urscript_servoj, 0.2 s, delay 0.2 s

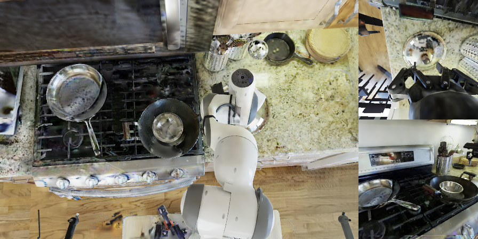R joints -1 15 -15 -122 -7 141 71, 565 -184 156, 4 -16 -99, 99 15 2, 68. Camera 190 93 1421, 25 -2 -97, -5 -100 0
servoj([-0.0102, 0.2637, -0.2687, -2.1231, -0.1177, 2.4541, 1.2427])
rq_move(57)

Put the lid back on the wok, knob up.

servoj([-0.0305, 0.3555, -0.2692, -2.0287, -0.1050, 2.4373, 1.2142])
rq_move(54)
